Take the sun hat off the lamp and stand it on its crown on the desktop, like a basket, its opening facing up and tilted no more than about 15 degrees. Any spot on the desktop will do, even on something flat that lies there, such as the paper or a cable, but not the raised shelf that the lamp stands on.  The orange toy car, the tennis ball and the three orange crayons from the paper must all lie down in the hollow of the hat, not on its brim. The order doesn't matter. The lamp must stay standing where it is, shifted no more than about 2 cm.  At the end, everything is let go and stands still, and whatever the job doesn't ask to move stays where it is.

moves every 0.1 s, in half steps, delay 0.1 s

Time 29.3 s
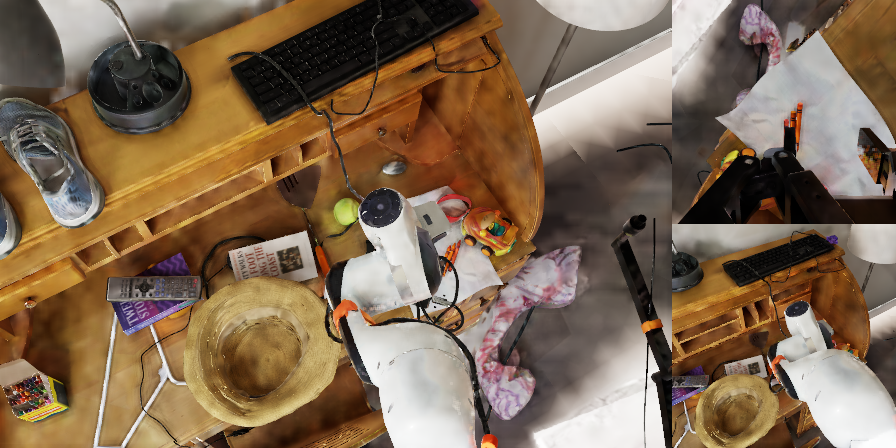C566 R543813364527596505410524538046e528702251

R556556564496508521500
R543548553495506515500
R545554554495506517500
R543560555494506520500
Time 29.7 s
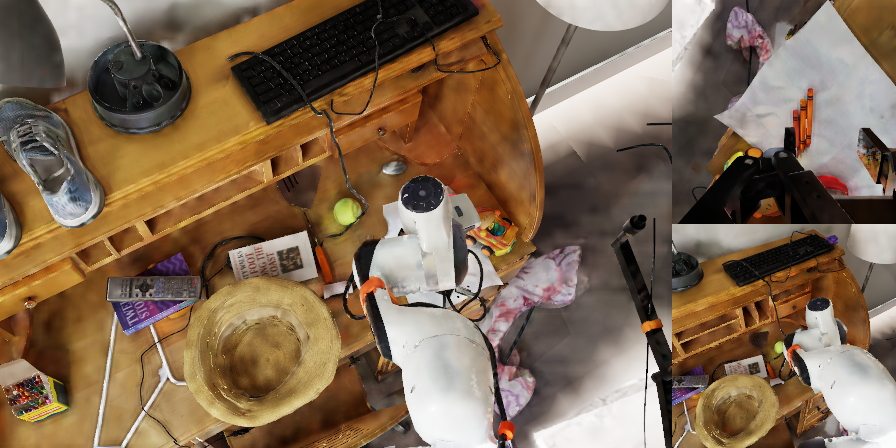C566 R553818370519598504411515543046e533708257

R543562555492508522500
R538556546493506518500
R529560541493504516500
R515558534493502514500
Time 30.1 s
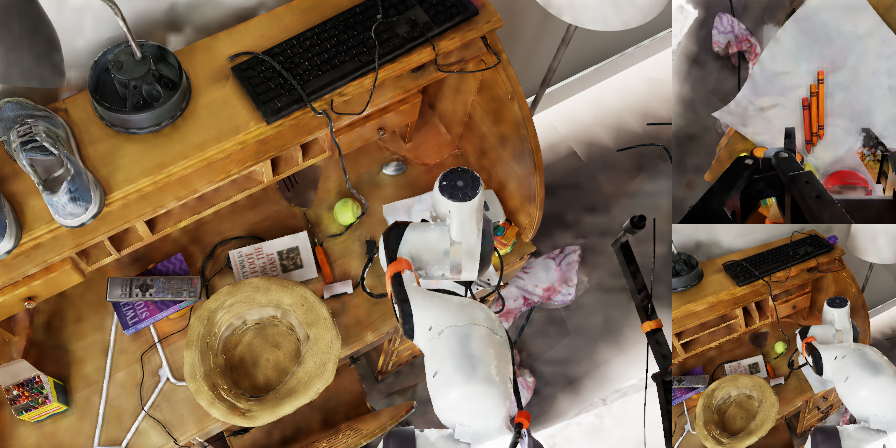C566 R561824375511599503413508549046e538716261

R506556529493502514500
R503552526493500514500
R502546522494500511500
R502542518494498509500
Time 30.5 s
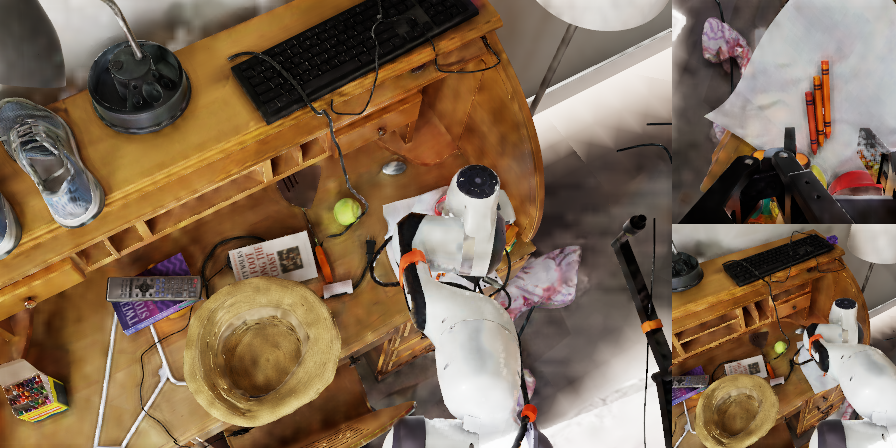C566 R563829378506600503415504552046e541722264

R501538514494498509500
R498536513494498509500
R498534513494498509500
R498534511494498509500
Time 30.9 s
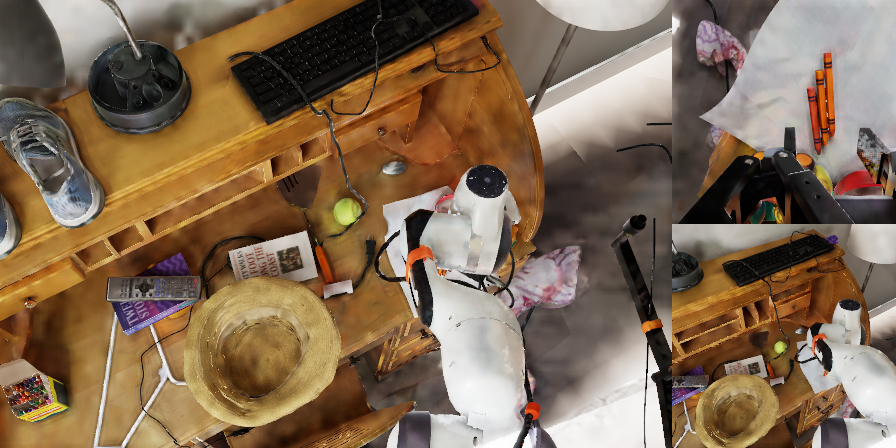C566 R565832380503600503416502554046e543726266

R496530509493496507500
R491528506493496505500
R489524504493494505500
R486520503495494505500
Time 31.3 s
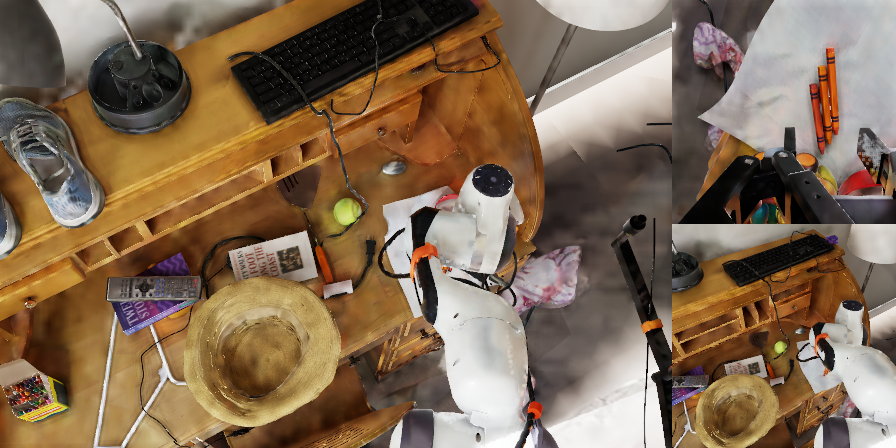C566 R566833380502600502416501554046e544728267

R488520502495494505500
R488520502495494505500
R493516504495496503500
R497508507
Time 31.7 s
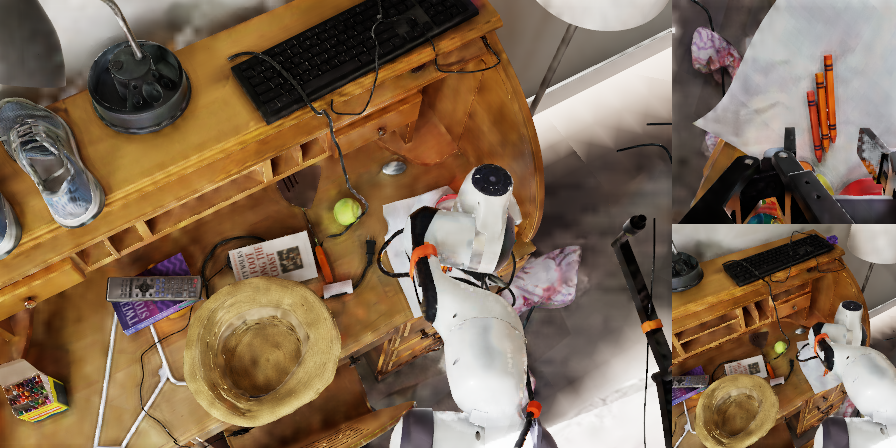C566 R565835380500600500415500553046e544730267

R500500508
R499496506
R501494504
R500496500
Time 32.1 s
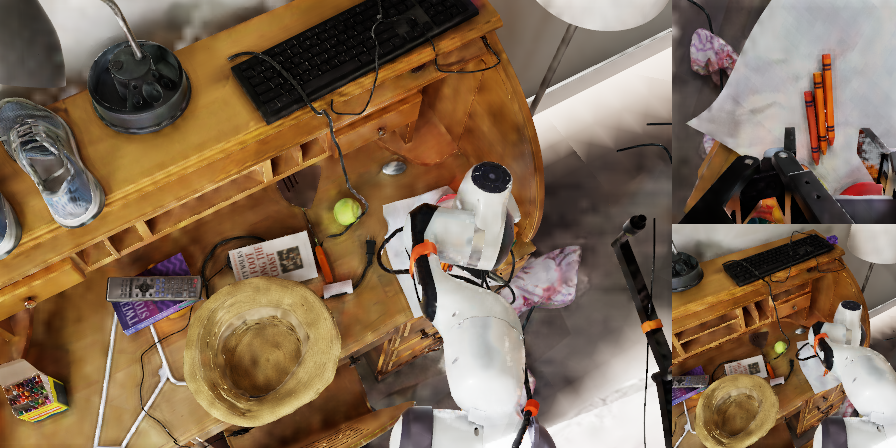C566 R565836381500600499415500552046e544732268

hold
hold
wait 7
R496524503500488500500
R493542507500478500500
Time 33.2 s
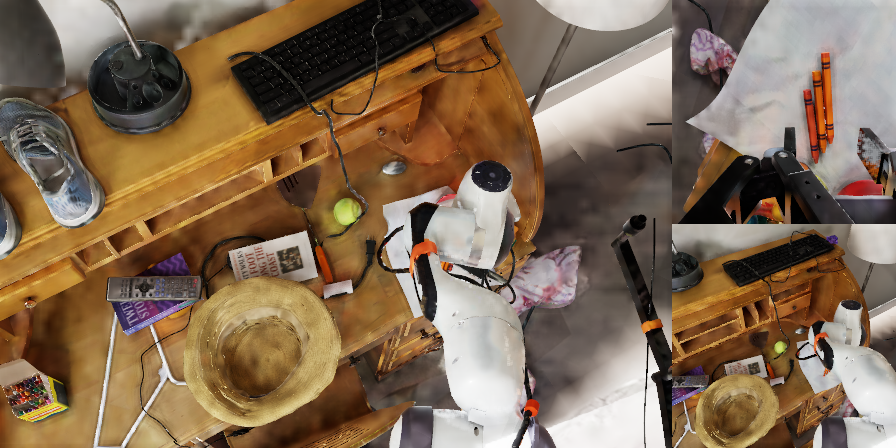C566 R565836381500600499414500551046e544733269

R494548511502476500500
R497550515502484500500
R502544520505490497500
R507536523505494497500
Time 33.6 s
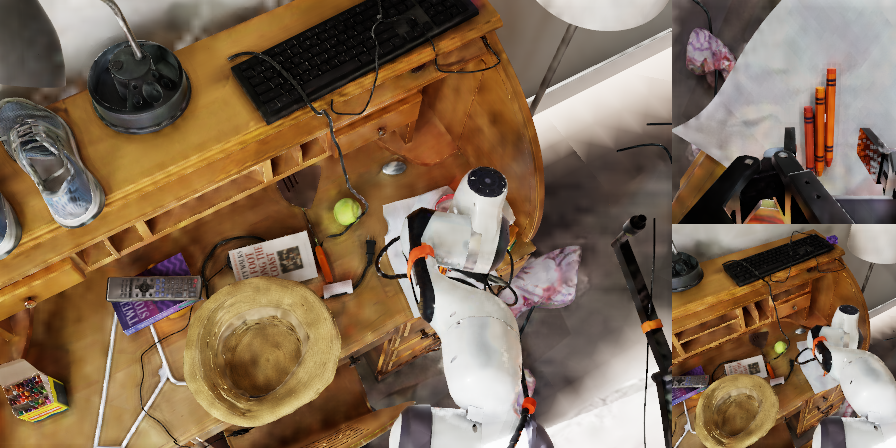C566 R563843379499600497410500544046e545736269

R507530523505496497500
R507524523505496497500
R507522523507496496500
R507520523507498496500
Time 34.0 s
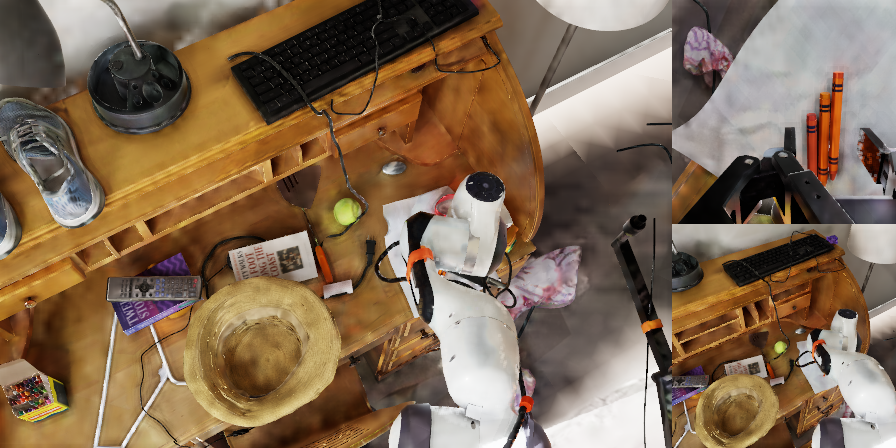C566 R563848380499600497410500543046e545739270

R504520522505498497500
R504518520505498497500
R504512522505498497500
R504508522505498497500
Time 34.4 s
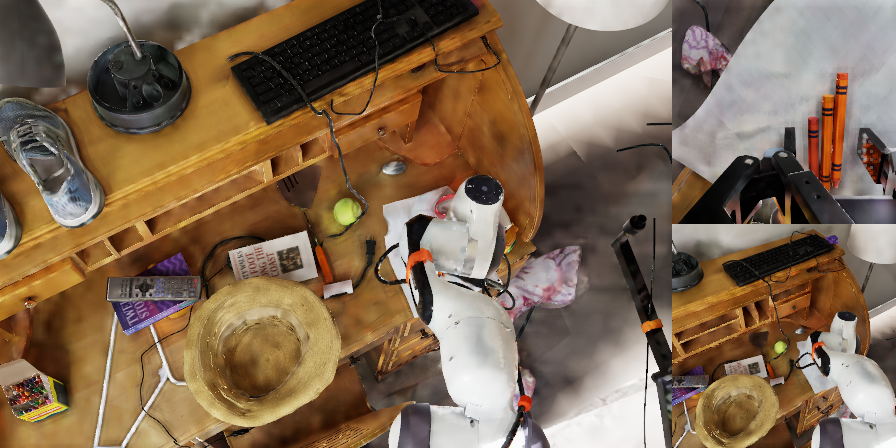C566 R563850380499600497410500543046e545741271

R506502521505498497500
R506502519505498497500
R504500520505498497500
R503502518505498497500
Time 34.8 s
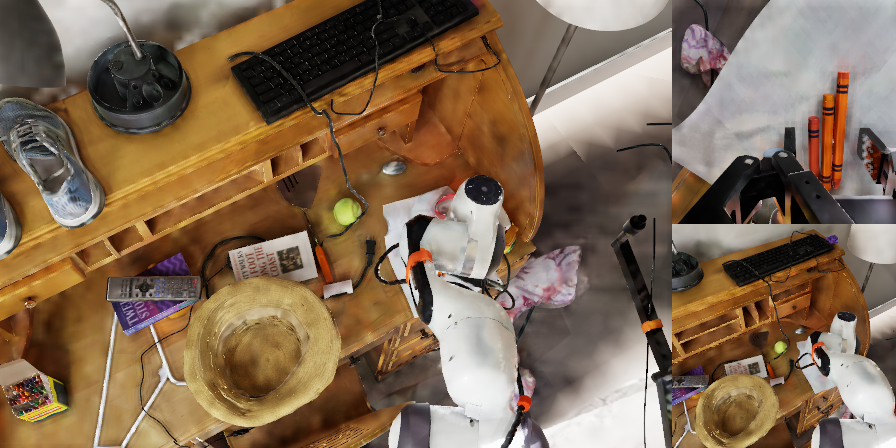C566 R563850380499600498410500543046e545742271

R503502516505498497500
R504502509
R503502505
hold
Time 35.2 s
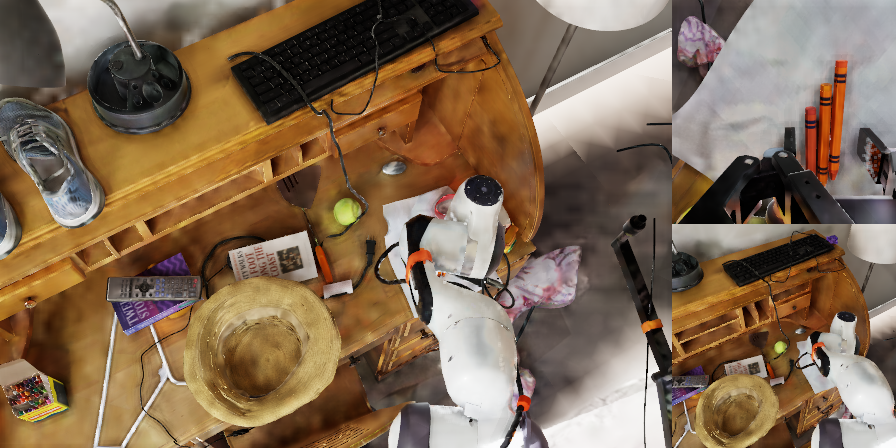C566 R563851382499600500409499542046e545743271

hold
hold
hold
hold
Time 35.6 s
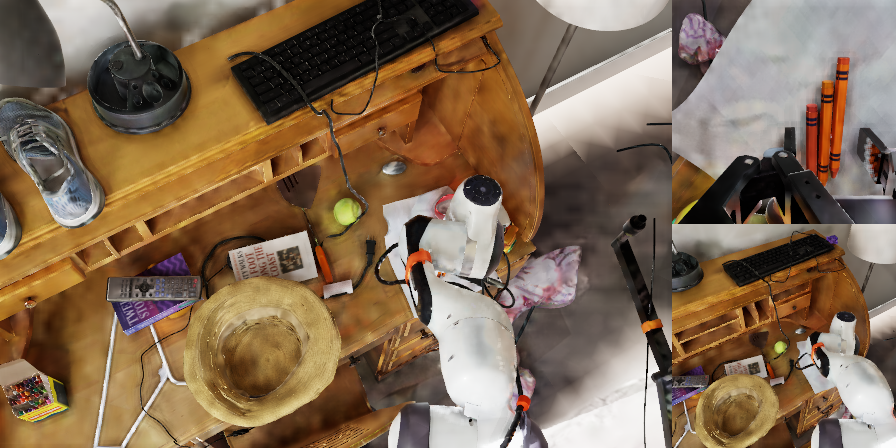C566 R564851382500600500409500542046e545743271

R500500498500500500460
R500500498500500500460
R500500498498500500460
R500500498498500500467
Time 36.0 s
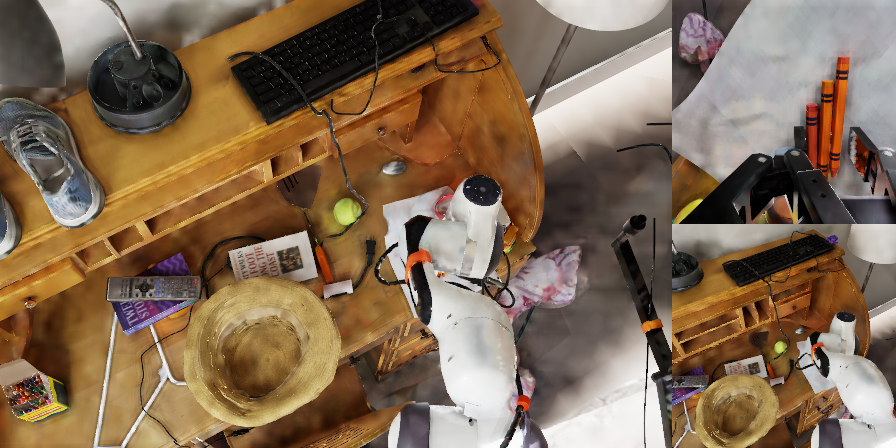C566 R564851383500600500409500541023e545743271

R500500498498500500477
R500500498498500500480
R500500498498500500480
R500500498498500500480
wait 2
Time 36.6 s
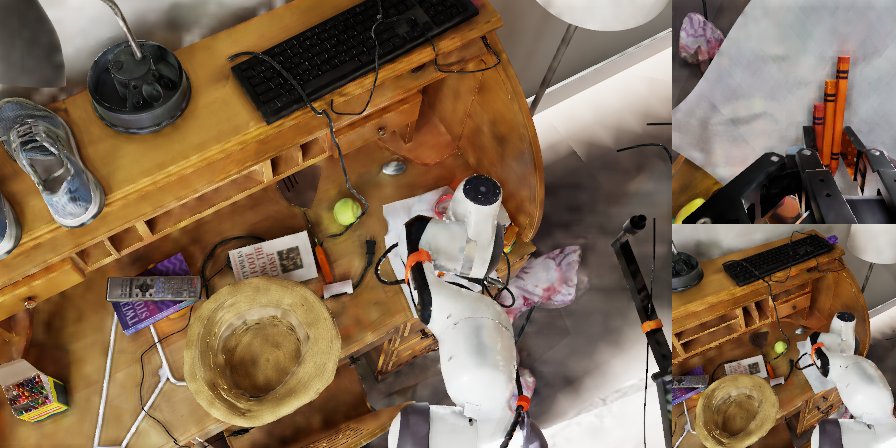C566 R564851383500600500409500541020e545743271

hold
hold
hold
hold
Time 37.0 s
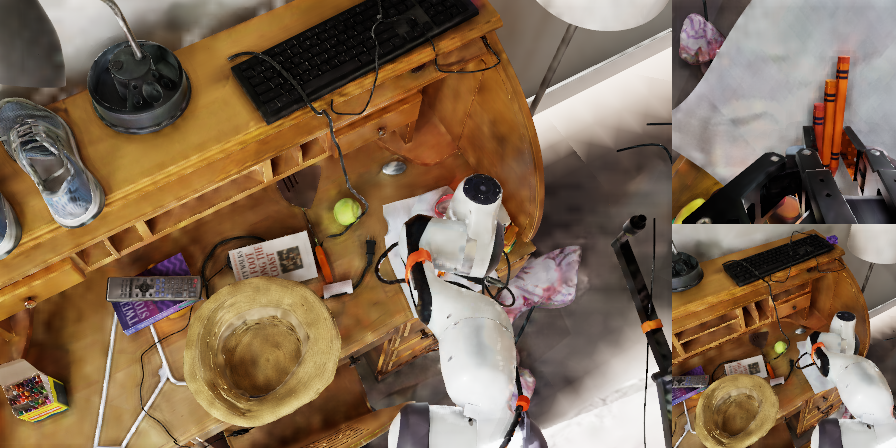C566 R564850383500600500409500541020e544742271

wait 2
R481458487
R463416479
R433388460
R410370438
R391376415
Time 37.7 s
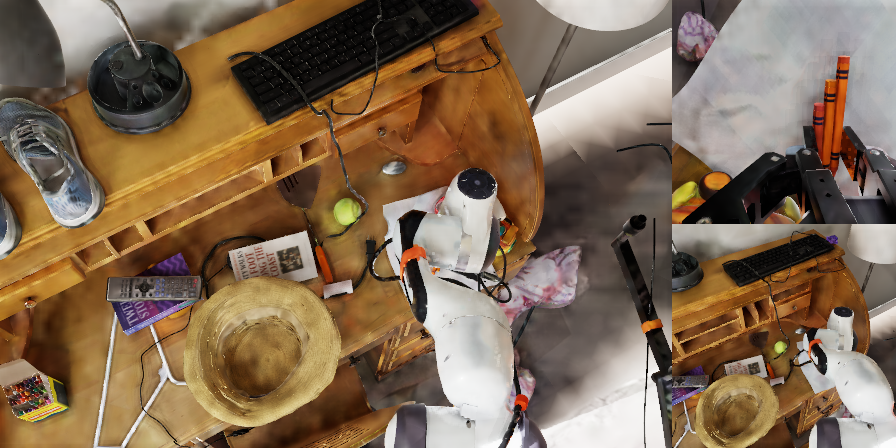C566 R557840383500600501408500539020e542735269

R419412420498506500490
R417424412498506500490
R426442417500508500490
R427448421502508500490
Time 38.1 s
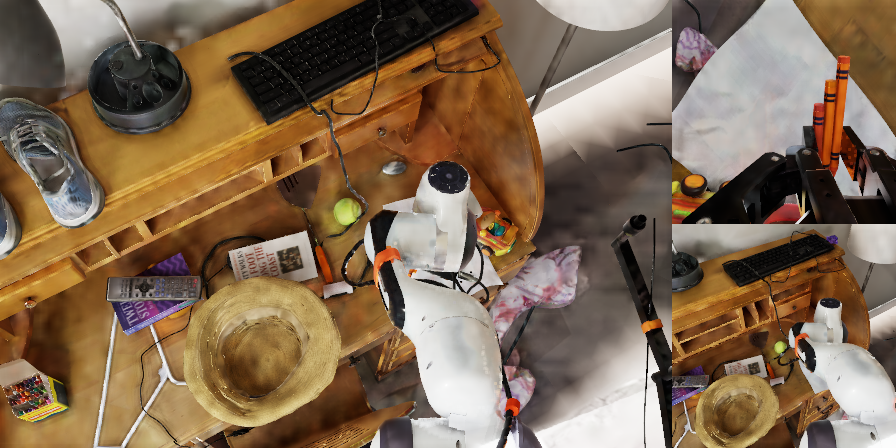C566 R543828375500600499408501539020e536719264

R424448425502508500490
R443458438504508499490
R445458440504508501490
R443458438504508501490
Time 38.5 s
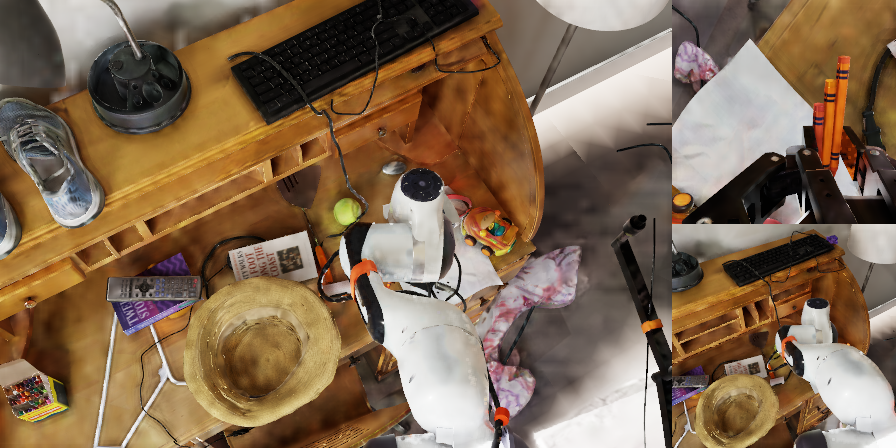C566 R531822368501600498408501539020e532710258

R434458436504506501490
R446464445504506501490
R442462442504508501490
R439464441504508501490
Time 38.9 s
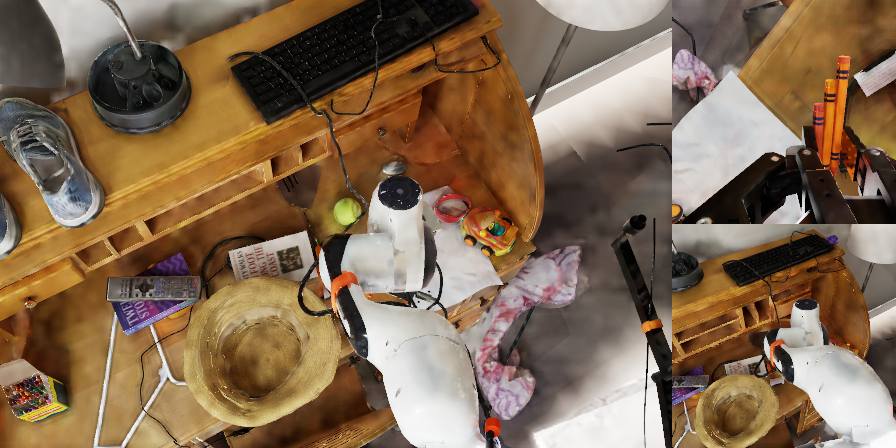C566 R522818363501600498408501538020e528704254

R432462436504508501490
R444468446504508501490
R442468444504508501490
R440470443506508501490
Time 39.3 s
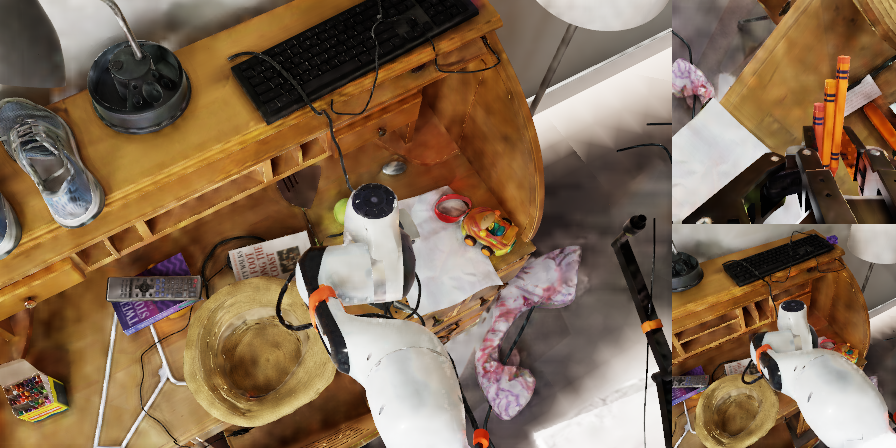C566 R512814357501600497408502539020e525700249

R433470438506508501490
R446474445504508501490
R444474444504508501490
R442474442504508501490
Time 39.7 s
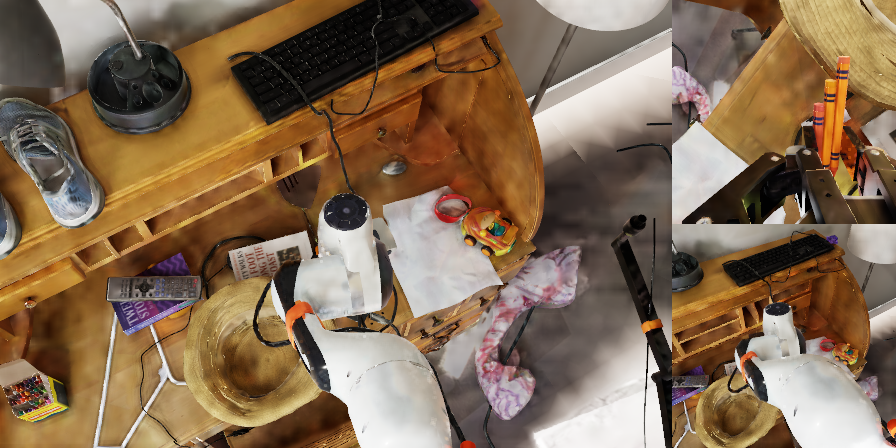C566 R501811351501600498408502539020e522696245

R435476439504508501490
R449478447504506501490
R446480445506506501490
R442482444506508501490
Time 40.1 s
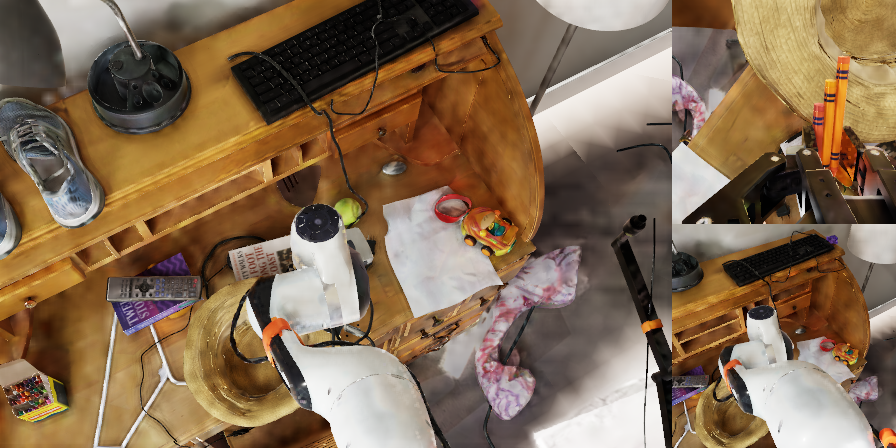C566 R491809346501600497408502539020e519694241

R435484439506508501490
R449486447504508501490
R447490447504506501490
R445494448506508501490
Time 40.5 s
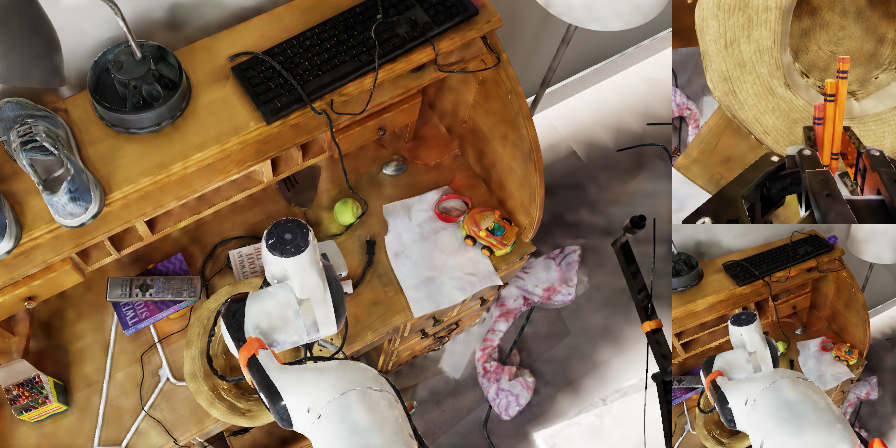C566 R480807340500600497408501539020e516692238

R440498445506508501490
R451498450506508501490
R460502455504506499490
R472506461506506499490
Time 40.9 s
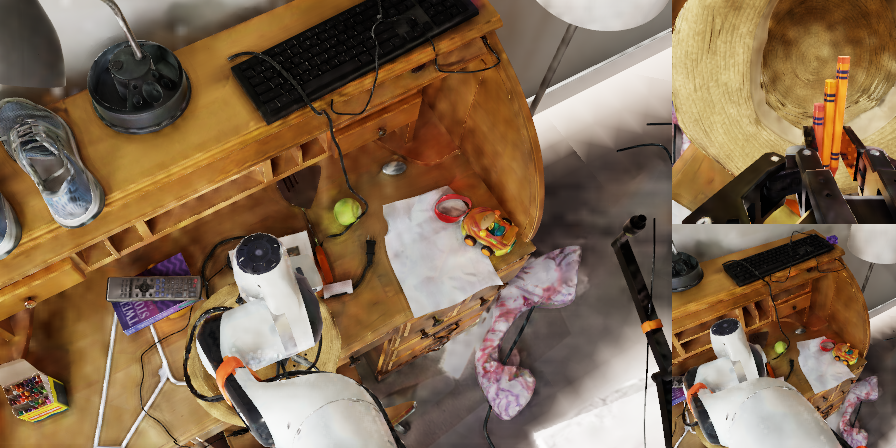C566 R470808334500600497408501539020e514691236

R477510468506506501490
R482510471506506501490
R486508472504508501490
R489506478504508501490
